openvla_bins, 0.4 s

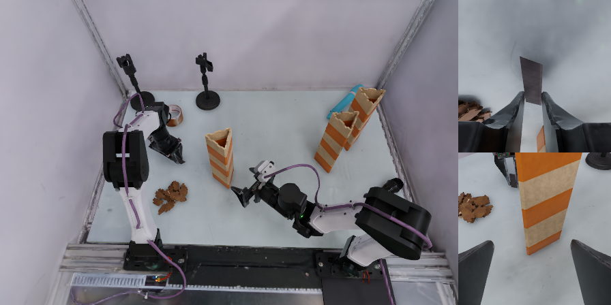R 45 84 912, -73 -53 44, 68 -64 36, 85. L -200 24 1099, 7 51 85, 54 -74 40, 17. Camera 963, -4 -53 -85

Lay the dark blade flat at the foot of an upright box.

128 128 128 128 128 128 255 176 191 81 161 161 135 31
